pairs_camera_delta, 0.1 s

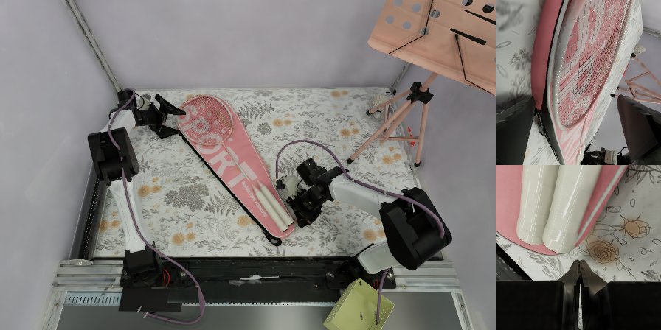R 167 187 967, -39 53 76, 59 -49 64, 0. L -267 -168 1162, 69 -17 71, 39 -73 -56, 86. Camera 955, -3 -51 -86

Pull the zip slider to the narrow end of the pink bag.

R: position x=+0 y=+0 z=+0 | L: position x=+5 y=+5 z=-5 rotation rx=+0.3 ry=+0.1 rz=-0.2 grip=+1
